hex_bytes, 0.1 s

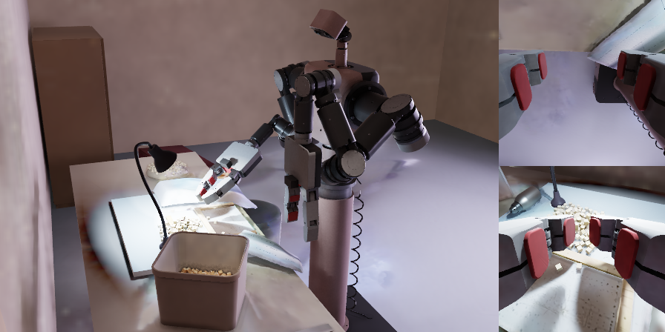R -167 764 1755, -63 53 -57, -65 3 76, 26. L 146 698 1396, 1 100 3, -34 -3 94, 105. Camera 851, 0 34 94, 100 0 0

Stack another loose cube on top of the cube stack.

800800800800800800B2A80080080080080080001A
